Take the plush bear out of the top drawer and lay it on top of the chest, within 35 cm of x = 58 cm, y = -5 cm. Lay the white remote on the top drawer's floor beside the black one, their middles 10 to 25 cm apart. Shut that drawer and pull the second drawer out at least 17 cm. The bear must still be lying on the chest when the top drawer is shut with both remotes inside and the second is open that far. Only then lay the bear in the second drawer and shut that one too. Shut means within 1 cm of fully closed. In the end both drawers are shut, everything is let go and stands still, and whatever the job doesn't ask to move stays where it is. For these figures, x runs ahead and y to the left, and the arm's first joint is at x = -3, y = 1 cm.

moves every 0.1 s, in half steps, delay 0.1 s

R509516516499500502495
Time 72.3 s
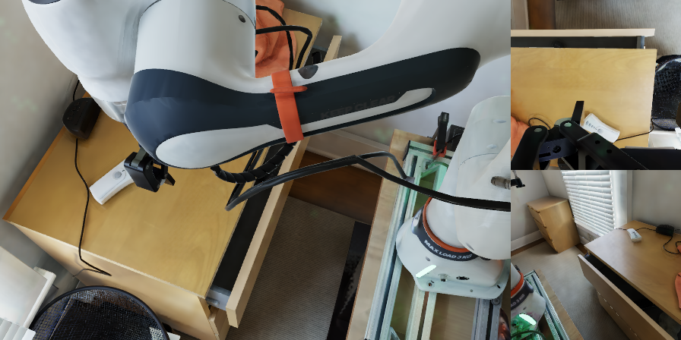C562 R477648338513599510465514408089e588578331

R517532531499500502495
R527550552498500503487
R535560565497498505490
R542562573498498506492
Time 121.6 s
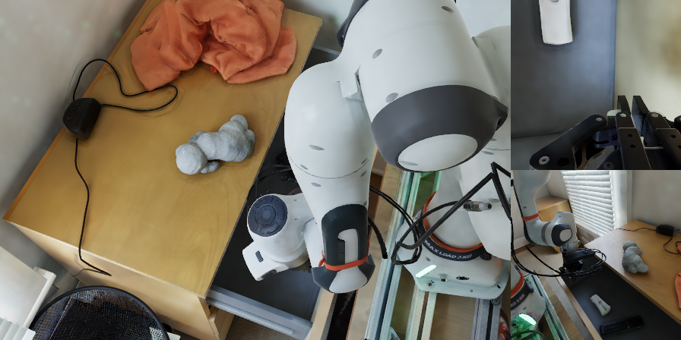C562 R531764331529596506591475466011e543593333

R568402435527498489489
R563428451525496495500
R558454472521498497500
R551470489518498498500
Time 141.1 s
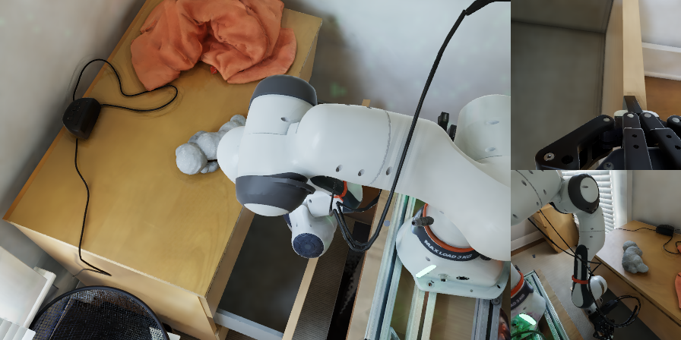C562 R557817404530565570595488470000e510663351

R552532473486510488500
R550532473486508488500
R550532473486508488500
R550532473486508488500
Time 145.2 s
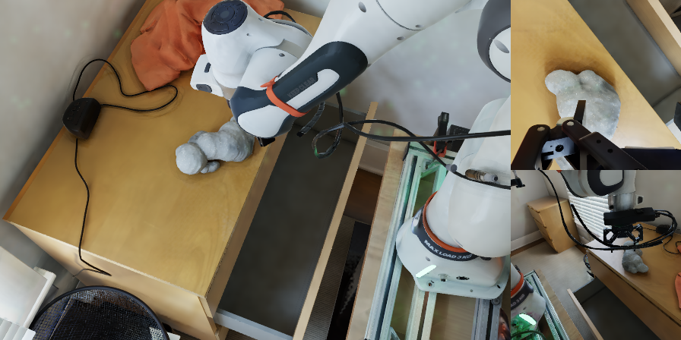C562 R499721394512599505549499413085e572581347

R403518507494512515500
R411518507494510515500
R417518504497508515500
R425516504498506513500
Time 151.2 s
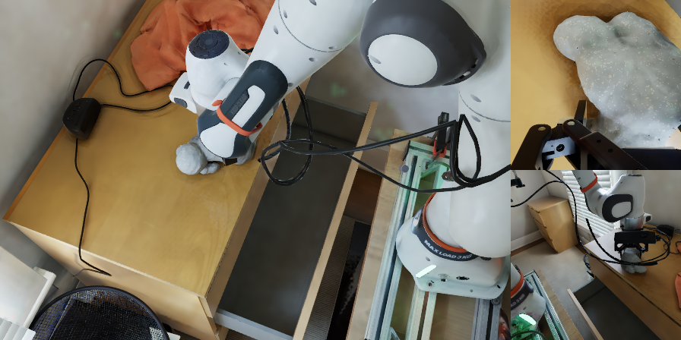C562 R481744394500600500536500407083e549592356

R499500504500502500460
R502498504500500500460
R504500501500500500460
R504500501500500500460
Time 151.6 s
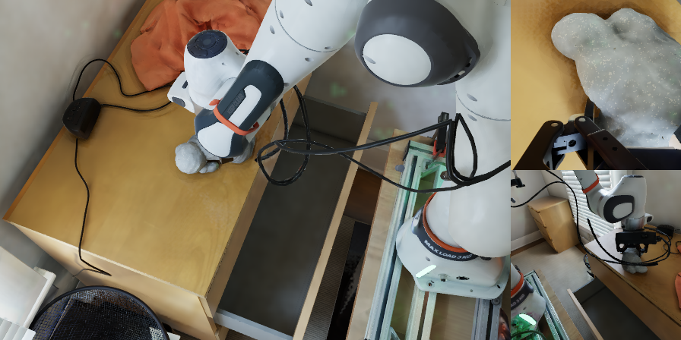C562 R480744395500600500534500406070e548593357

R504500501500498500460
R504500501
R504498498
R504498498
R504498498
R504498498
R504498498
R504498498
R504498498
R504498498
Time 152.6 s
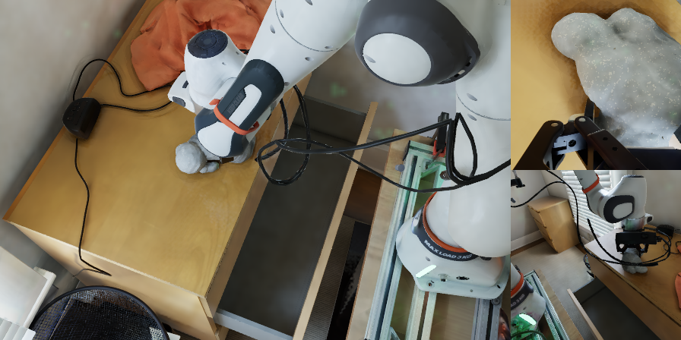C562 R481744395500600500535500406070e548593357

R503498499
hold
hold
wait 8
R503482499
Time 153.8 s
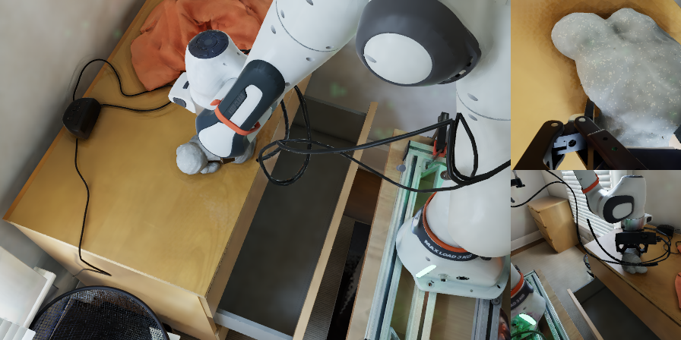C562 R481744395500600500535500407070e548592357

R506464499
R508444498
R511430498
R530438477498494496490
R551450457496486495490
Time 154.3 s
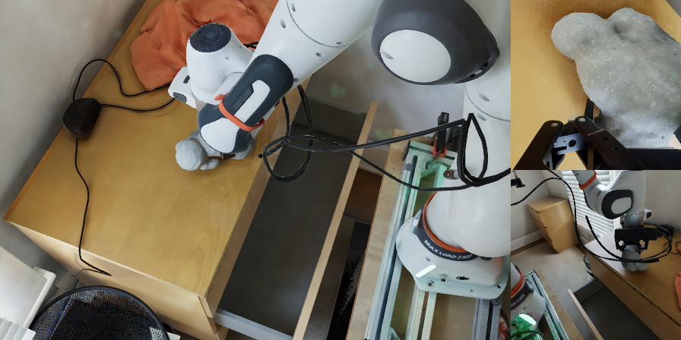C562 R481739395499600500537501407070e552590355

R568464440496480492490
R576472428494474491490
R578472425493470493490
R557474442495478494490
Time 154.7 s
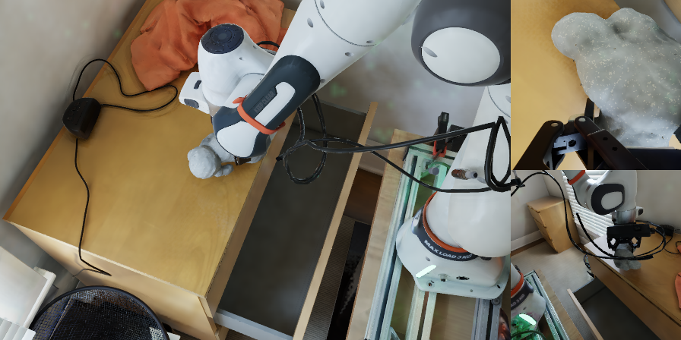C562 R490735387502600499546498411070e560585351

R556472444495478494490
R558470440495476494490
R563470432495472494490
R550474445495478497490
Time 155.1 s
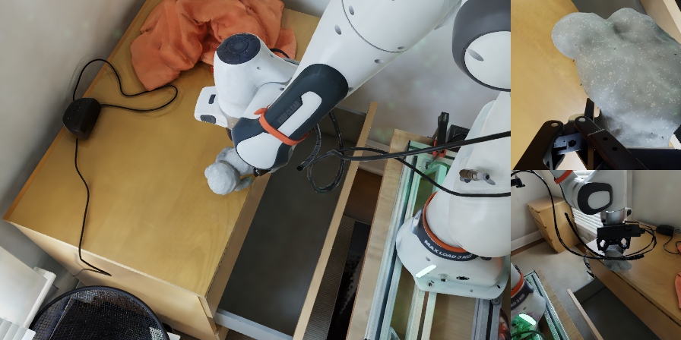C562 R499733379505600497556495417070e567582347

R553478444493474495490
R558486440493470495490
R560490437492470494490
R558512440495470497490
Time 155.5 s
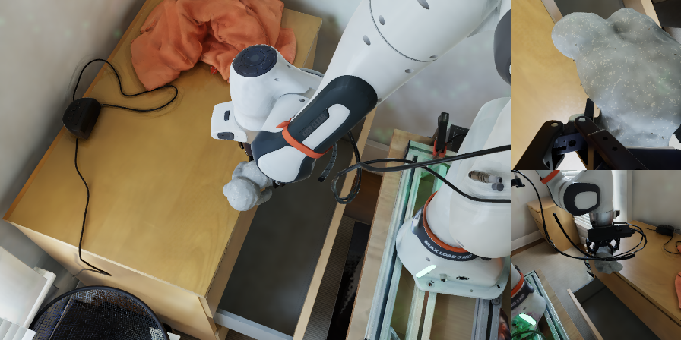C562 R508732372508600496567492426070e574580343

R554530445496472499490
R546544454499476502490
R531562468499480504490
R519578479501482506490
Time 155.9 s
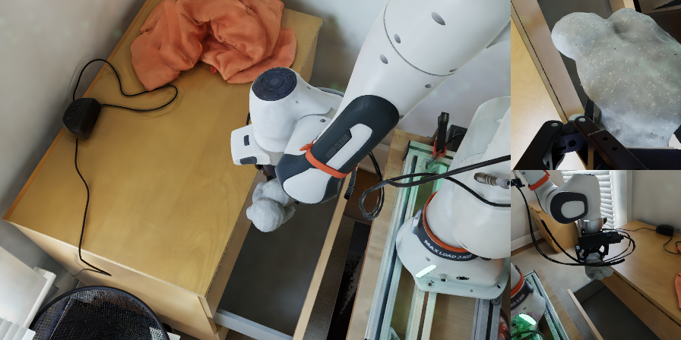C562 R518737364510599496576490436070e576579342

R511592488501484506490
R505604493501486503490
R503610495501486503490
R501614498501486503490
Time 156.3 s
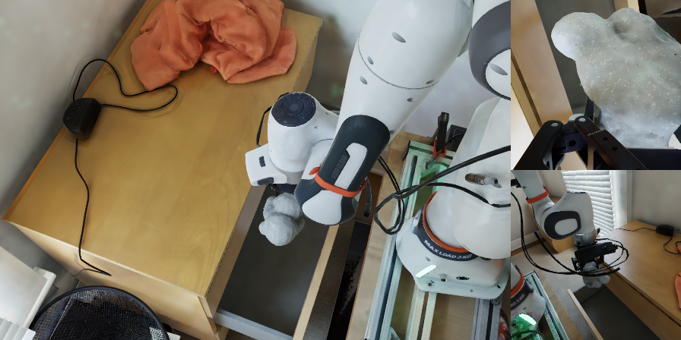C562 R523748361507600498582493444070e565583345

R500616500501488503490
R499618504501488503490
R493618507502488501490
R488622507502488501490
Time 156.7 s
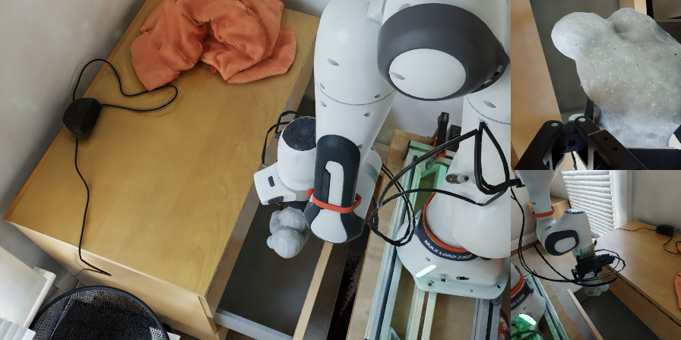C562 R526761360505600499586495450070e547592352

R484626506502490501490
R483630508502490501490
R485604511502492501490
R485604511502492501490
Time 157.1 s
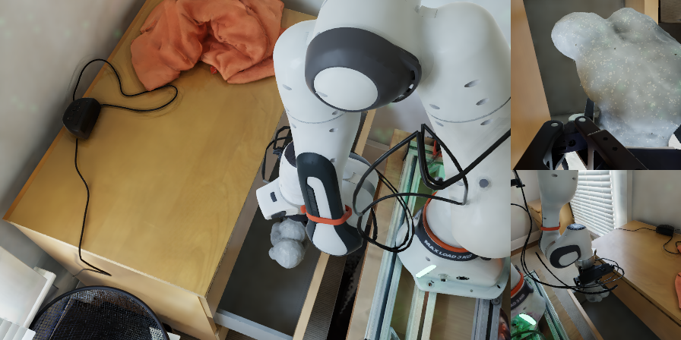C562 R526775358504600499589496454070e532606358

R482608512503492502490
R479616513503492502490
R483598515504494501490
R484604513504494501490
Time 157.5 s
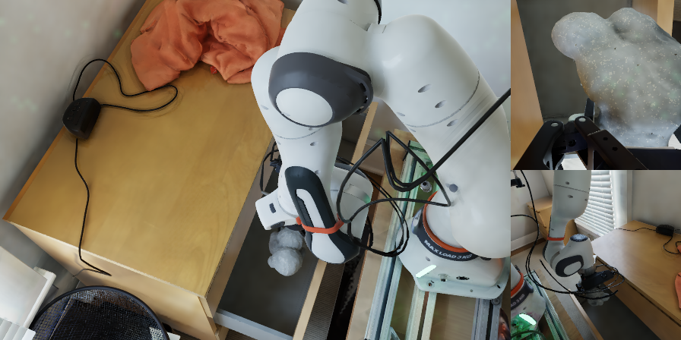C562 R525786357503600498590497457070e523619361

R479610513504492501490
R478618511504492501490
R481600514504492501490
R484606513504494501490
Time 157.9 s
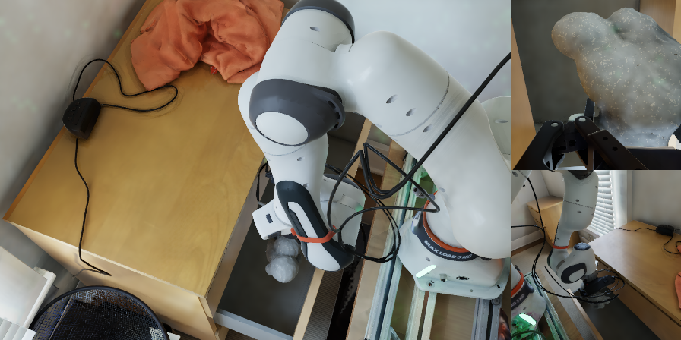C562 R523797356502600498591497460070e517632361

R484610513505492503490
R482620512505492503490
R487602513506494502490
R489608512504494501490
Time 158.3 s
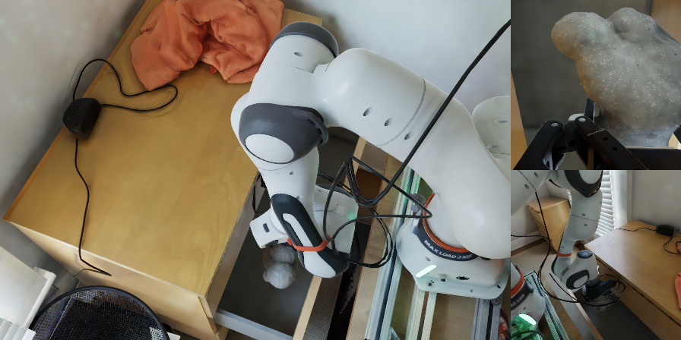C562 R521809356502600498593498462070e514644361

R489612512504494501490e486614488
R488622514504494501490
R493604514504496501490
R495608514
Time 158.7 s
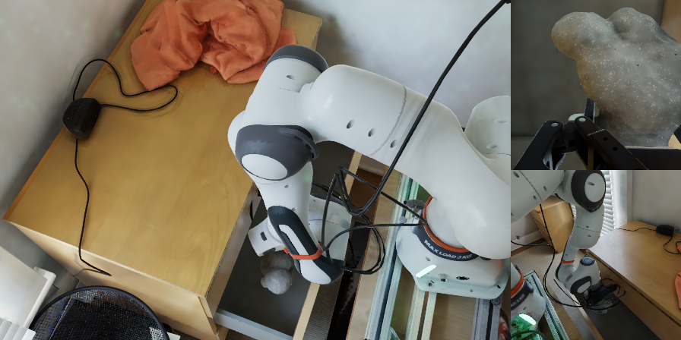C562 R519820355501600498593498464070e512656361

R498614513
R498622513
R502604511
R505610511
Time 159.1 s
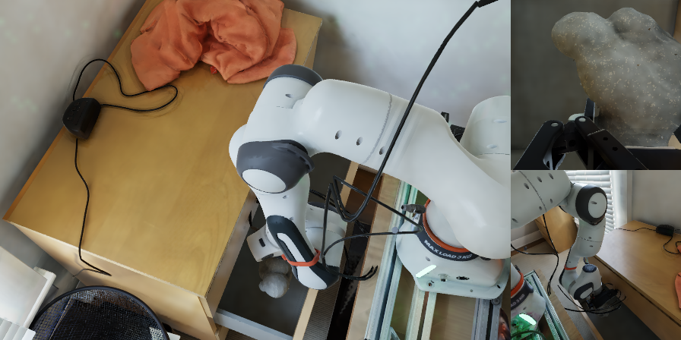C562 R518832355500600498593499464070e513667361

R505612511
R505614511
R508600510
R509594508
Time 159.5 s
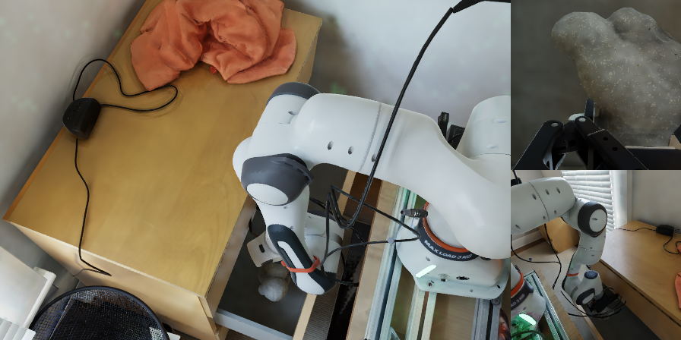C562 R518843356500600498593500464070e514678360

R510584510
R510578510
R510570510
R512564508
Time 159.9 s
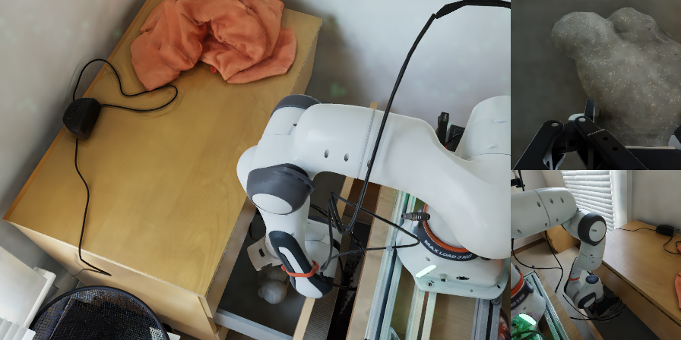C562 R518851356499600498593500464070e516685360

R513556506502496497490
R514552507502496497490
R515550506503496495490
R515550506503496495490
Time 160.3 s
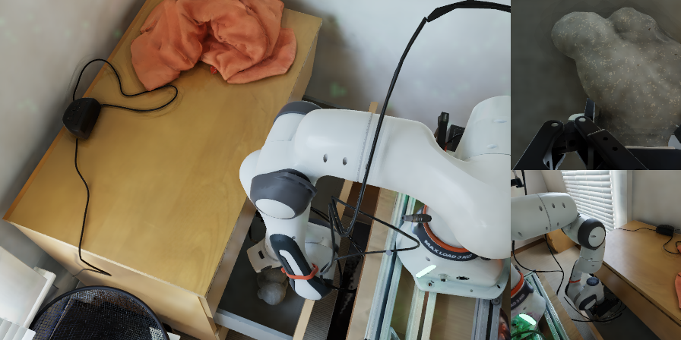C562 R517855356499600498593501464070e518689359

R515548506503496495490
R517542507503498495490
R517538507503498495490
R519532508502498494519
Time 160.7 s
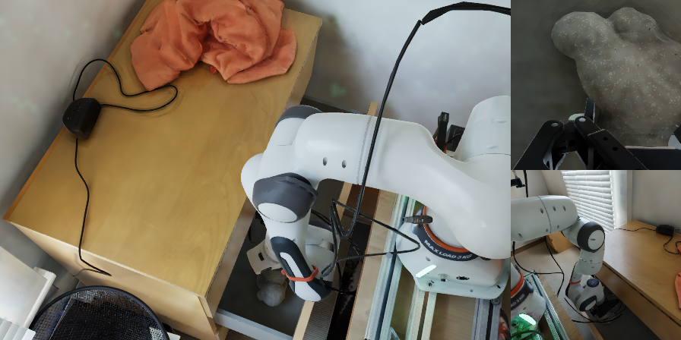C562 R517857356498600499593501464070e518692359

R519530508502498494519
R519528508502498494519
R519528508502498494512
R516524509
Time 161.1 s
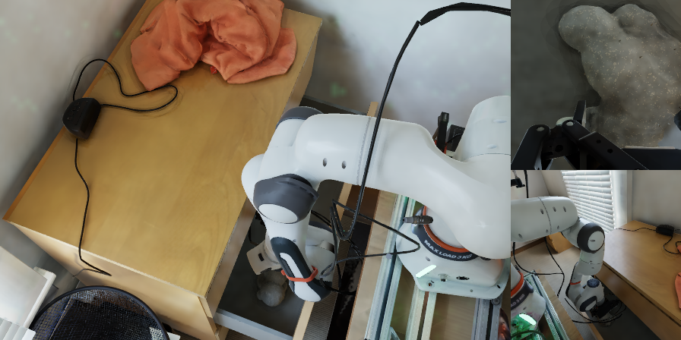C562 R517859356499600498593500465087e519693358

R512518508
R505510506
R502504504
hold
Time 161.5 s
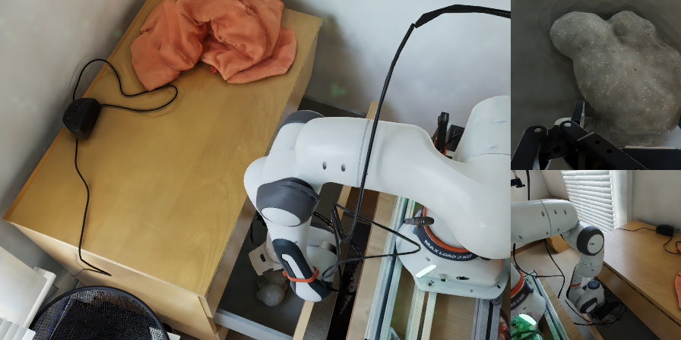C562 R519861357501600499594499465089e520695358

hold
R500496500
R500496500
R500496500
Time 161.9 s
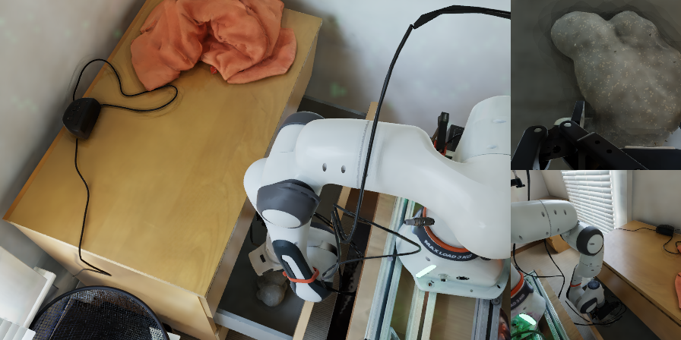C562 R519862357501600499594499466089e520695358

R500496500
R500496500
R500496500
R500496500
R500496500
R500496500
R500496500
R500496500
R500496500
hold
R503496499
R504498498
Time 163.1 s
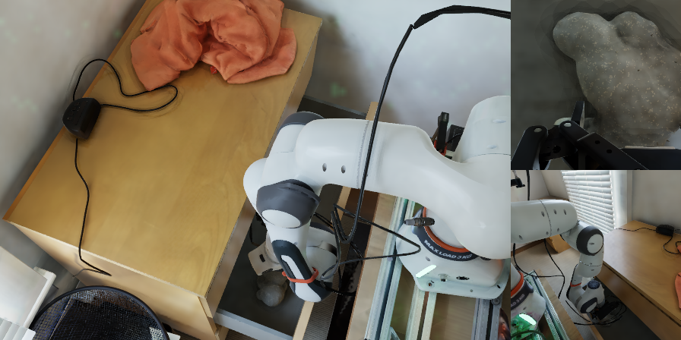C562 R519862357501600500594499465089e520695357

R504498498
hold
hold
hold
hold
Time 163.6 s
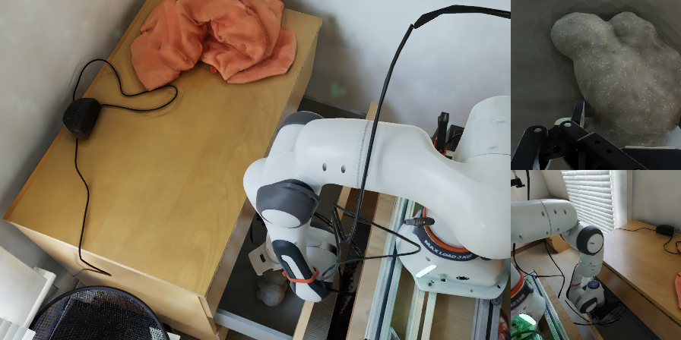C562 R519861357501600499594499465089e519695358

hold
R498480499
R497458501
R497418498502498501500
R495384497
R503374478506502495480
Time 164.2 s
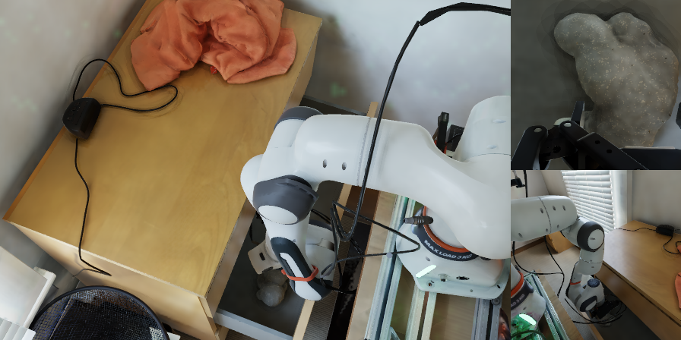C562 R519856357502600499594498465089e517690357

R514374459510506485480
R521384437514508476461
R526394419516512470471
R527398412520514468460
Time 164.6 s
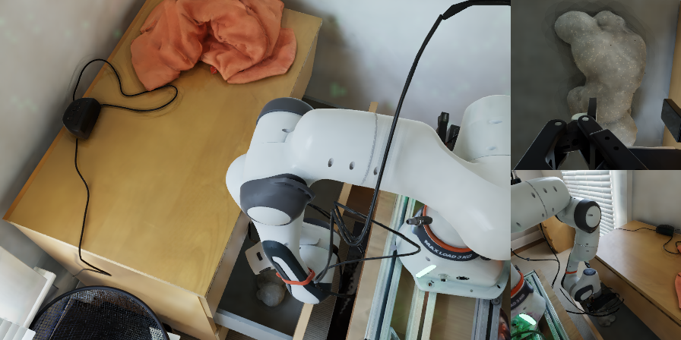C562 R521841352509599503593492463061e511674348

R527400414520516468470
R530390414523522470468
R533380416526528472478
R534374414528532473476
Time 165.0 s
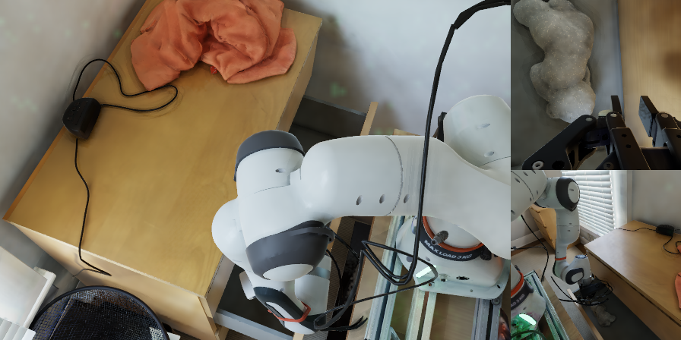C562 R527827337528595511587479455020e511658322

R538372409529532476486
R533400416524528480487
R531430427518524481500e545434438
R527466439511522483500e523470470
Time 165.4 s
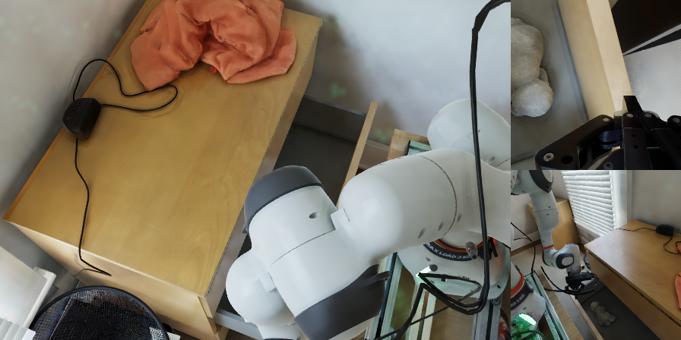C562 R535811322544588516576473441001e519643302

R525490449509520484500
R521506449507518486500
R516516441507518486500
R498534443508512491500
